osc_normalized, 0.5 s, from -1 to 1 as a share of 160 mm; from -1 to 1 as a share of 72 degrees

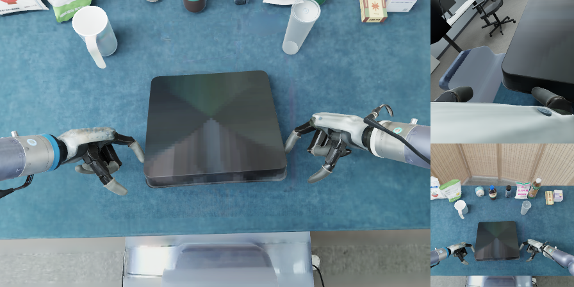R 266 -153 119, -58 75 -32, 77 38 -52, 74, tips -24 83 121, -44 148 131, -35 75 73, -49 70 65, -64 71 56. L 245 161 121, -47 -80 -36, 77 -17 -61, 80, tips 13 79 130, 29 149 142, 37 67 97, 46 70 74, 63 69 66. Camera 147 2 700, 26 0 -97, 1 -100 0

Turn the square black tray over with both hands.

[-0.185, -0.014, 0.463, -0.008, 0.078, 0.005, -0.63, 0.000, 0.000, 0.000, 0.000, 0.000, 0.000, 0.000, 0.000, 0.000, 0.000, 0.000, 0.000, 0.000, 0.000, 0.000, -0.174, -0.013, 0.474, -0.011, 0.129, -0.003, -0.79, 0.000, 0.000, 0.000, 0.000, 0.000, 0.000, 0.000, 0.000, 0.000, 0.000, 0.000, 0.000, 0.000, 0.000, 0.000]
